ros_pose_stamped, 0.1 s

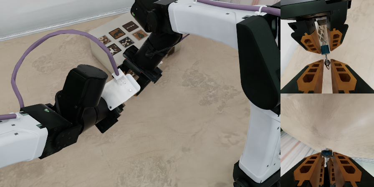R 324 -119 121, -1 61 -80, -75 -53 -39, 22. L 298 -85 125, 57 -55 -61, -82 -38 -43, 13. Camera -120 -12 697, 57 -19 -80, -33 -94 -1
right_pose: {position: {x: 0.3237, y: -0.1187, z: 0.1207}, orientation: {x: -0.863, y: 0.392, z: 0.136, w: 0.289}}
right_gripper: {position: 0.0224}
left_pose: {position: {x: 0.2983, y: -0.0853, z: 0.1247}, orientation: {x: 0.703, y: -0.556, z: 0.441, w: 0.041}}
left_gripper: {position: 0.0131}

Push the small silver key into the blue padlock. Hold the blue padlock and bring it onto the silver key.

right_pose: {position: {x: 0.3237, y: -0.1187, z: 0.1207}, orientation: {x: -0.863, y: 0.391, z: 0.136, w: 0.290}}
right_gripper: {position: 0.0121}
left_pose: {position: {x: 0.3012, y: -0.0874, z: 0.1249}, orientation: {x: 0.702, y: -0.557, z: 0.441, w: 0.042}}
left_gripper: {position: 0.0060}
